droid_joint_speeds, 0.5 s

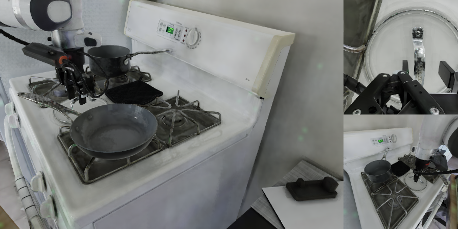R joints 3 -1 18 -147 2 146 13, 411 165 47, -4 1 -100, -10 99 2, 49. Camera 68 -462 412, 68 50 -53, 62 -79 5

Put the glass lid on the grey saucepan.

[0.00, 0.00, 0.00, 0.00, -0.02, -0.01, 0.03, 0.45]
